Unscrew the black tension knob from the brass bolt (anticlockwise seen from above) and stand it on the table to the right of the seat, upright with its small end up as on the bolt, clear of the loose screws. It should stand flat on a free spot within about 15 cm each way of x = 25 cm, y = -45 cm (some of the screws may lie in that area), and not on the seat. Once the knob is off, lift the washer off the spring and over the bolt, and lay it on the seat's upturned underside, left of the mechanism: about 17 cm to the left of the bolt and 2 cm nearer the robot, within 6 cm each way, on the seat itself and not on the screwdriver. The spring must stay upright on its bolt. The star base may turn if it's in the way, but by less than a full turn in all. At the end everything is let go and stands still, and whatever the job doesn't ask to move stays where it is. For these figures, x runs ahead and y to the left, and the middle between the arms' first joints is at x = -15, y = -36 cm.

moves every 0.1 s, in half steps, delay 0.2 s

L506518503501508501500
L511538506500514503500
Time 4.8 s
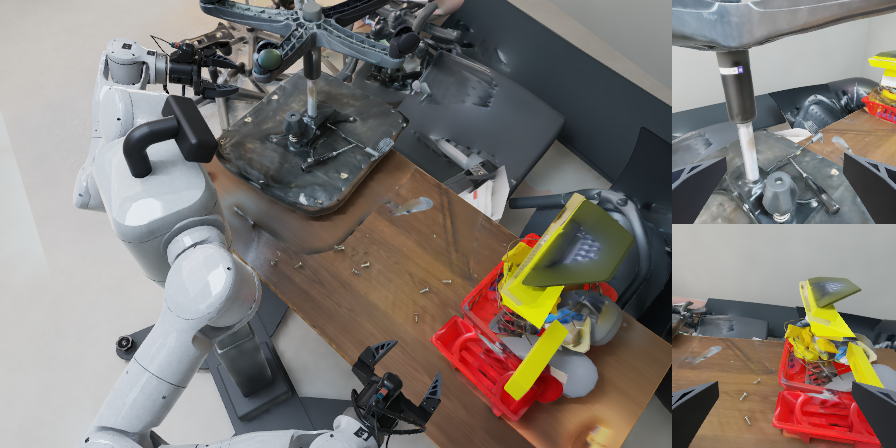C557 R531721320561529574577498437090e413697276 L432716503596526512512501401090e357733426

L519568512498524504500e466472546
L526588516500534506500e462462568
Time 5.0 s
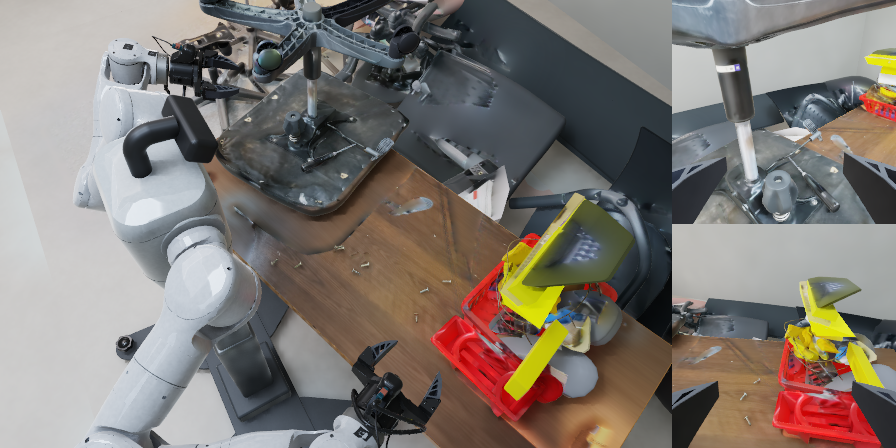C557 R531721320561529574577498437090e413697276 L433720503596527507507501400090e355732428

L533614524498542510500
L541618530500548511500
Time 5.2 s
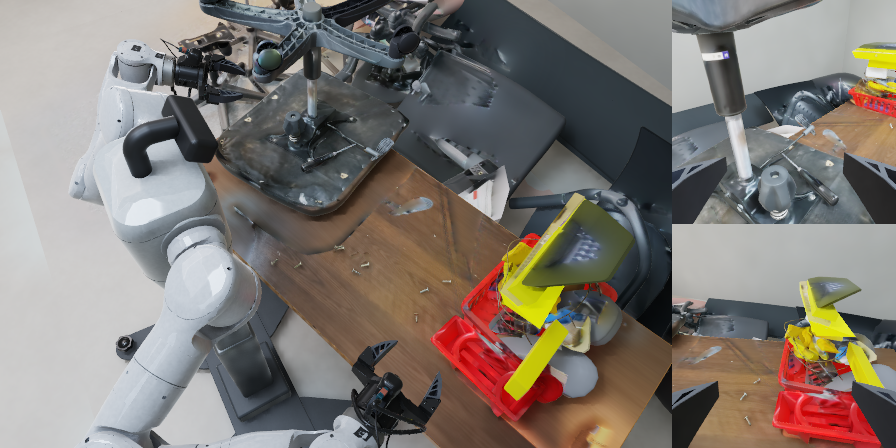C557 R531721320561529574577498437090e413697276 L435725504596527499499503400090e354731432

L555608539501548510500e529456651
L562596546501548507500e554444663
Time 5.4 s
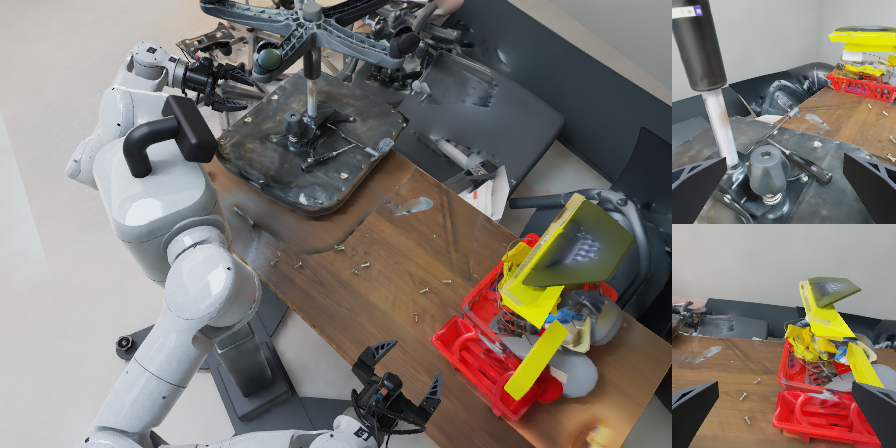C557 R531721320561529574577498437090e413697276 L439741507593532480478502402090e353727446

L554580543501542510500
L548556543503534509500
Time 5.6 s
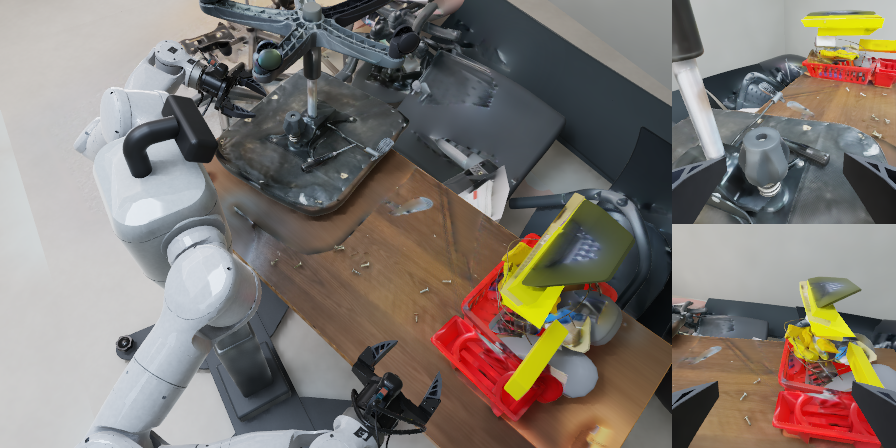C557 R531721320561529574577498437090e413697276 L445752511587533464462502408090e358722461

L538534535503524506500
L523526530503516506500e564426583
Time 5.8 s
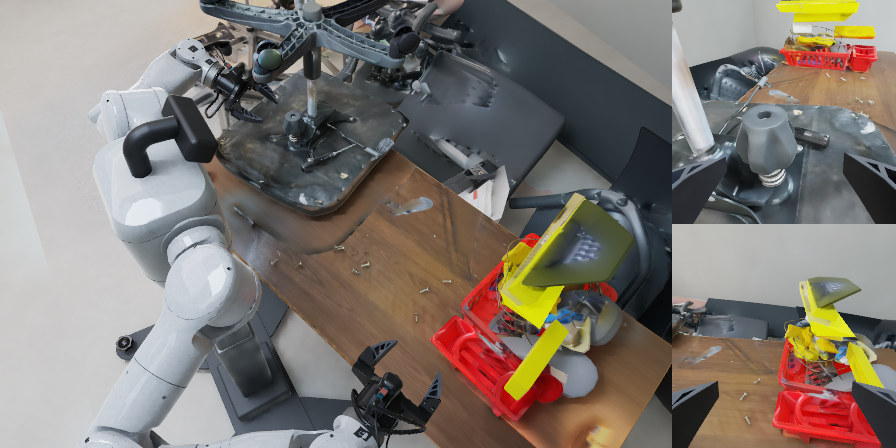C557 R531721320561529574577498437090e413697276 L450758514581535453450501413090e365716474

L513510520503508503500
L502502514
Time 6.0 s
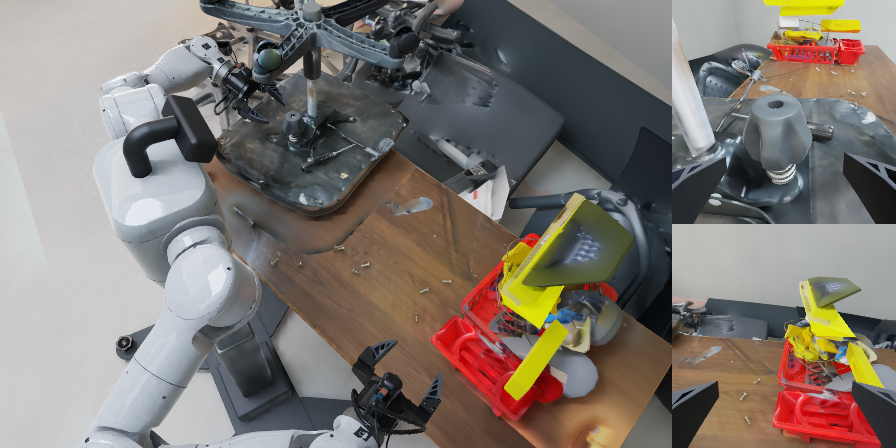C557 R531721320561529574577498437090e413697276 L453761516578536448445500417090e371710482

L503496506
hold
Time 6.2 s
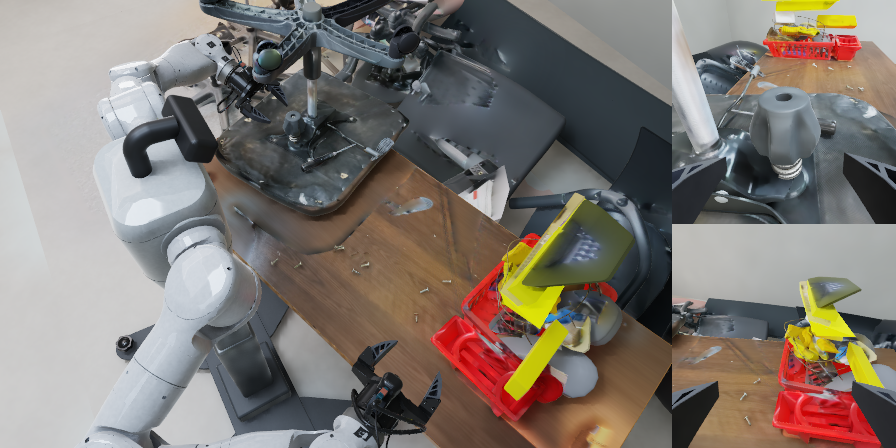C557 R531721320561529574577498437090e413697276 L453762517577537448444500417090e373707485

hold
hold
